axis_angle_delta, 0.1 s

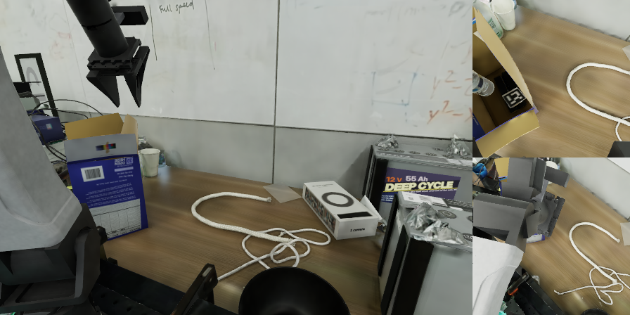R 266 162 372, 55 23 -81, 37 -93 -1, 44. Camera -77 -262 419, 84 42 -34, 44 -90 -2

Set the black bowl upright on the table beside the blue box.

position: -1.5 -7.9 -2.4; rotation: -0.34 0.57 -0.75 12.7; gripper: 4.3
